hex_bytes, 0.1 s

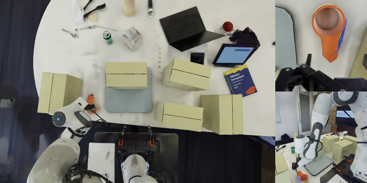R -351 959 -56, 0 99 12, -100 0 -3, 88. Camera 1107, 2 100 4, 100 -2 0

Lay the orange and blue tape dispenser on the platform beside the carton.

8118099267FD7FF7F3000
